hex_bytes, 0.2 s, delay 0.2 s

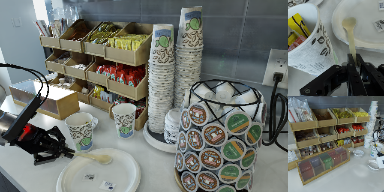R -241 423 497, 83 55 9, -12 33 -94, 10. Camera 448, -1 41 91, 100 1 0

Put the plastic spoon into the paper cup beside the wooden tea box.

9D37786C47CC7D7855FFF
